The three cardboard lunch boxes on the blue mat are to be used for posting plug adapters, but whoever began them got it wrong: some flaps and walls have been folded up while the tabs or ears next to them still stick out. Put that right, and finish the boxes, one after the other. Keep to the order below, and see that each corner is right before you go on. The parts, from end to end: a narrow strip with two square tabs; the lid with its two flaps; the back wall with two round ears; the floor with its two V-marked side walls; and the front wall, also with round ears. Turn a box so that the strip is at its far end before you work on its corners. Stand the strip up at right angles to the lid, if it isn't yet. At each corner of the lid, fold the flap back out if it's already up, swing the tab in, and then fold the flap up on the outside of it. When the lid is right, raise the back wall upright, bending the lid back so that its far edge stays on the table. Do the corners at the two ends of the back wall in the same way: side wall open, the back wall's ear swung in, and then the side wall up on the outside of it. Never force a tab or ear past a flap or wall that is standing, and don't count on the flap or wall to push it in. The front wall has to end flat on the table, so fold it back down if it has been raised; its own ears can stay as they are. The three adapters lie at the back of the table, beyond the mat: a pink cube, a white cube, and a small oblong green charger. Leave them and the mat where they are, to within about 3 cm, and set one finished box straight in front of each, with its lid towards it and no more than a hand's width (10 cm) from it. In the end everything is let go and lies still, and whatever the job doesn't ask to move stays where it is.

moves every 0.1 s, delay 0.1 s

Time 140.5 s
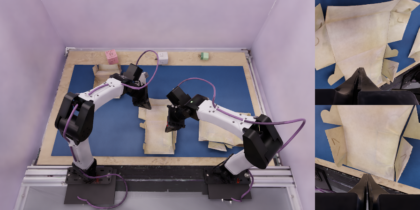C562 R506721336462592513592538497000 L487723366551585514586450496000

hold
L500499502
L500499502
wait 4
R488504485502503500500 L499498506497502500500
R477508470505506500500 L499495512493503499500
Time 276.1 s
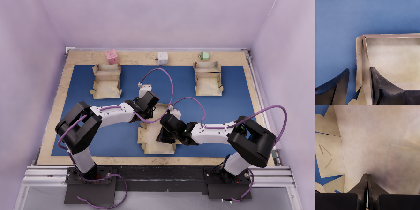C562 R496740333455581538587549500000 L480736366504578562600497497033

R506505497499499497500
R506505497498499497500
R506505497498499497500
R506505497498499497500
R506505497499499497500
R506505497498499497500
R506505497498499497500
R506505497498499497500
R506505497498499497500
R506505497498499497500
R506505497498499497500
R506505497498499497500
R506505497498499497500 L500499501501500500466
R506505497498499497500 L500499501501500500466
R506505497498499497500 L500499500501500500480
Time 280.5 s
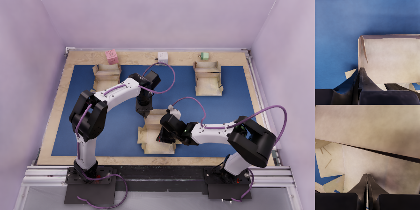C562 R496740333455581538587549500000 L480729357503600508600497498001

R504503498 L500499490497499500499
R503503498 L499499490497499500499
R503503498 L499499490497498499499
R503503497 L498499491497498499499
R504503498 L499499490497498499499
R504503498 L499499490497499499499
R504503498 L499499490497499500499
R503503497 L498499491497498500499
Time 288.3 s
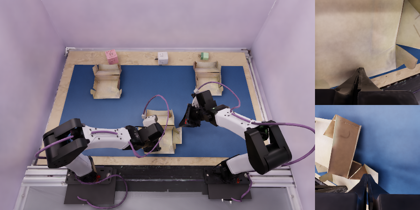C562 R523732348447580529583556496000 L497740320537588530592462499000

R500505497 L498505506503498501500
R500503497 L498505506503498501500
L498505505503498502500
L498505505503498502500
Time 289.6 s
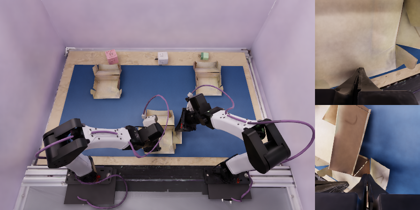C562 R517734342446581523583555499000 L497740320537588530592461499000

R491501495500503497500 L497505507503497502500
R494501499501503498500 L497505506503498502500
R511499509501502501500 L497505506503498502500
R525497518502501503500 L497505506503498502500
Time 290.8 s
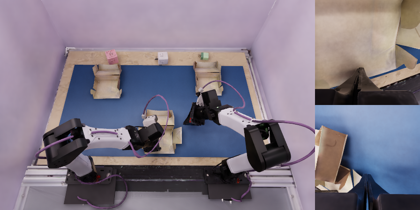C562 R529734352449580533584554498000 L497740320537588530592461499000

R503502497498500497500 L498505506503498502500
R503502497498501498500 L498505506503498502500
R503501499 L497505506503498502500
R502500501 L497505506503498502500
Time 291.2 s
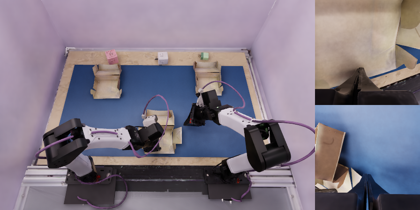C562 R529735351450581531585553497000 L497740320537588530592461499000

R502500501 L497505506503498502500
R501499502 L497505506503498502500
R500499502 L497505506503498502500
R500498503 L497505506503498502500
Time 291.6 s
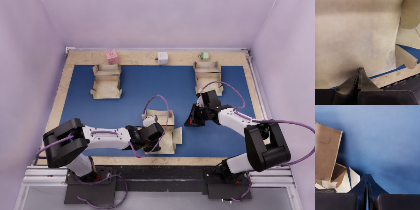C562 R530735350451582531585552496000 L497740320537588530592461499000

R499498502 L497505506503498502500
R499498502 L497505506503498502500
R499498502 L498505506503498502500
R499498502 L498505506503498502500
R499498502 L498505506503498502500
R499498502 L497505506503498502500
R499498502 L497505506503498502500
R499498502 L497505506503498502500
R499498502 L497505506503498502500
R499498502 L498505506503498502500
R499498502 L497505506503498502500
R499498502 L498505506503498502500
R499498502 L497505506503498502500
R505505493498499494500 L497505506503498502500
R510512484495498488500 L497505506503498502500
R506514475492498487500 L497505506503498502500
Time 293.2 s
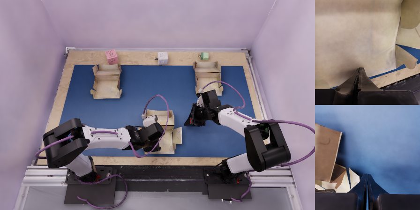C562 R531736350453583531586551496000 L497740320537588530592461499000

R499514468489497489500 L498505506503498502500
R487510465489496493500 L497505506503498502500
R480506466490496496500 L497505506503498502500
R473499474493496503500 L497505506503498502500
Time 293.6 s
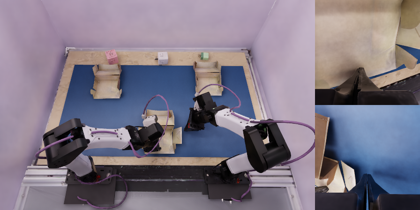C562 R529738343459588523590543496000 L497740320537588530592461499000

R469493482495497508500 L498505506503498502500
R472490490496499511500 L498505506503498502500
R471487494497499513500 L497505506503498502500
R474488495498498512500 L497505506503498502500
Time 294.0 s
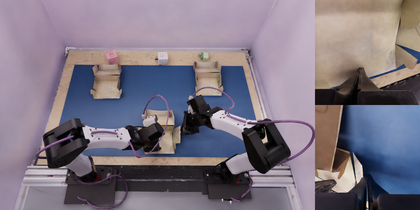C562 R522737339455587519588547496000 L497740320537588530592461499000

R477489495499498510500 L497505506503498502500
R483492495499498507500 L498505506503498502500
R488494495499498505500 L497505506503498502500
R492496495499498504500 L497505506503498502500
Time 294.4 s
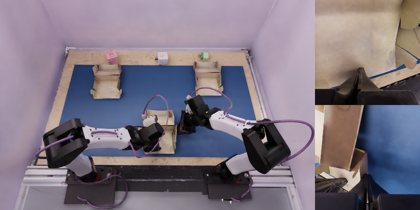C562 R517735339449584518585553496000 L497740320537588530592461499000

R493497496499498503500 L497505506503498502500
R493497495499497503500 L497505506503498502500
R494497495499497503500 L497505506503498502500
R494498496499498502500 L497505506503498502500
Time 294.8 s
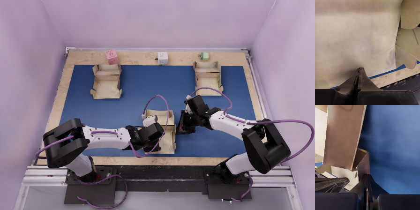C562 R517735338447583518584554496000 L497740320537588530592461499000

R496498497 L498505506503498502500
R498499498 L498505506503498502500
L498505506503498502500
L497505506503498502500
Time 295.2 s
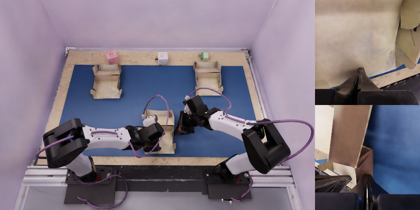C562 R515734337446582516583555497000 L497740320537588530592461499000

L497505506503498502500
R510495495498499499500 L490498503501498505500
R519489489495499497500 L484492499500498508500
R520475492496500498500 L486473500500498507500
R519464496 L489456502501498506500
R515464499498502497500 L498443503501499501500
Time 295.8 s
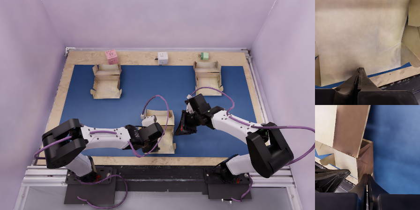C562 R517729337445582515583556496000 L494738319532590528594466501000

R514469497497504495500 L506439502501500497500
R505484490494505489500 L501451507497506498500
R498494485491506484500 L496463511493512500500
R479503478492502479500 L488478532490510499500
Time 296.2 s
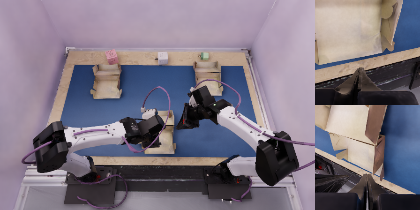C562 R517717338446582518583555495000 L496723320535590527593464500000

R466511473493499477500 L482488548488507498500
R474521476495499478500 L484500541489505498500
R488524484497502480500 L489505527491506497500
R506520495499505485500 L499500508496508496500
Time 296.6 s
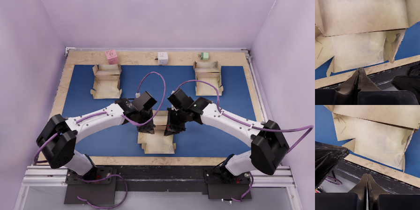C562 R503717329457590509590543500000 L489722335534593516593465506000

R512514503500506489500 L506493501499508496500
R512509503500504492500 L507490502502506496500
R511508502500503493500 L506491504502504497500
R510508502500503493500 L505491505502503497500
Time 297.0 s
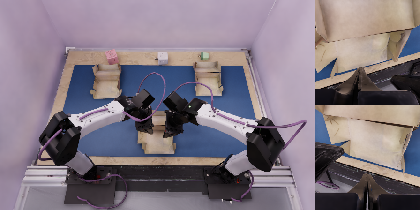C562 R503719329462592510592538497000 L489723334536593511593463503000

R510508502500502493500 L505491505502502498500
R508507501500502494500 L504492505502502498500
R506505501500501496500 L503494505
R504503500 L500498502
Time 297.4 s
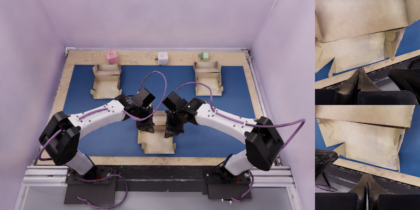C562 R505721329467594510594533496000 L490722335538592511592461501000

hold
hold
hold
hold
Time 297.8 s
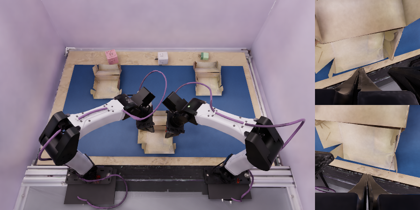C562 R506721329468594511595532495000 L490721335539592511592461500000

hold
R490503499514506503500 L495493509505502493500
R479505498528512506500 L490486519509505486500
R474512488527509508500 L469490529512500482500
R472513486520507509500 L453496534513496481500
R480519501512507508500 L458502528512496484500
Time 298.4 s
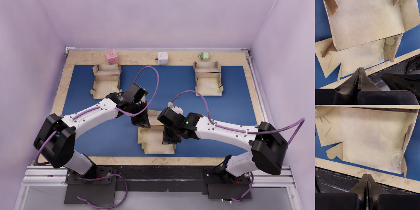C562 R501725322468591526594533501000 L483720342546587516588453501000

R490528509507507505500 L472505522511498487500
R498533508504505502500 L495508513510503491500
R501533505503504501500 L506511507509505493500
R500525504503503501500 L507519502506504495500
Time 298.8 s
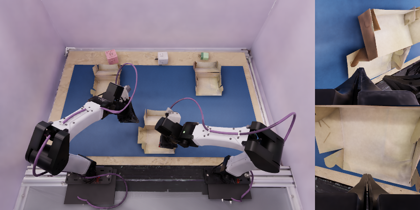C562 R499733322467589533593535499000 L472723349553581525583445504000

R499520504503502502500 L505531498503503497500
R500516503502501501500 L502533494
R502516501 L501527494500502499500
R503512500 L503512498502502498500
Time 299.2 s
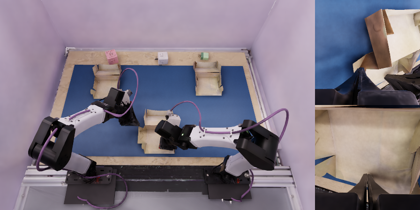C562 R499739323467588534593536498000 L472732347554581524583444502000

R503509500 L504504501503501497500
R502506501 L504502500503501498500
R502505501 L503503498
R503506500 L502504497
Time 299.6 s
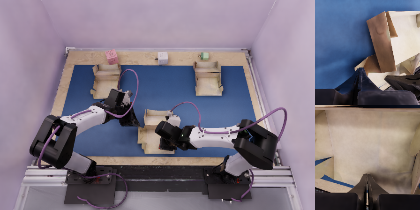C562 R499740323467588534593536498000 L473733348555580525583444501000

R504506500 L502504496
R504505500 L501503496
R504504500 L502501498
R504505500 L502499501
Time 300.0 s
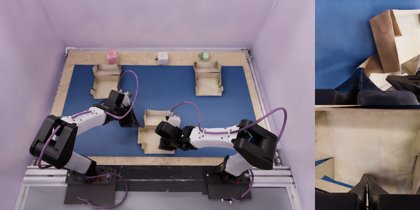C562 R499740323466587535593537498000 L472734347555580525582443501000

R504504499 L501498501
R504504499
R504504499
R505504499
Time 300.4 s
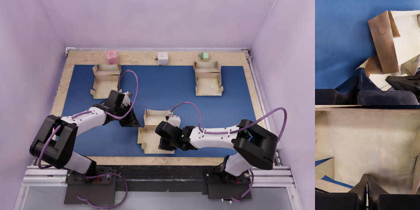C562 R498740323466587535593537498000 L473734348555579526582443500000

R505504499 L503502493498500502500
R505504499 L506504487496500503500
R505504499 L510505483495501504500
R505504499 L510506482495500505500
R505504499 L509505487496498504500
R505505499 L509503490497497503500
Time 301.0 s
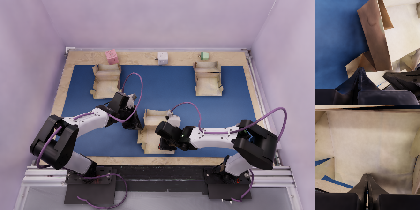C562 R498740323466587535593537498000 L477734343556580521582443497000

R505504499 L509502492498496503500
R505504499 L509502494499496503500
R505504499 L506502498500496503500
R505504499 L503502501500496503500
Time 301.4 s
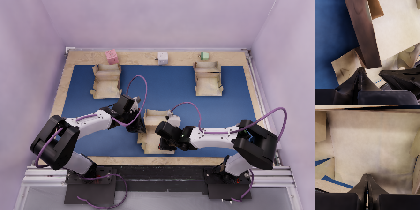C562 R498740323465587535593537498000 L481734339556581519583444497000

R505504499 L486499513501496500500
R505505499 L472497522501498497500
R505504499 L465497533506496498500
R505504499 L463497539510495500500
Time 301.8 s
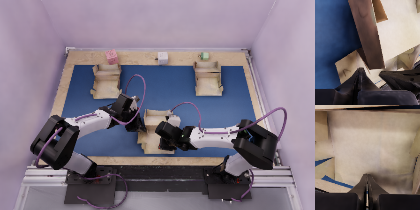C562 R498740323465587535593538498000 L478734343556580521582443500000

R505505499 L470502524508498504500
R505505499 L473505514505500506500
R505504499 L481505505502501506500
R505504499 L487504502501501505500
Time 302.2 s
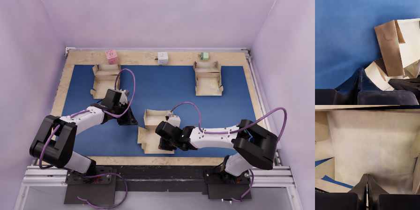C562 R498740323465587535593538498000 L469734351554579529583444501000

R505505499 L492503499500501504500
R505504499 L494503499500500503500
R505504499 L494503499
R505504499 L494503499
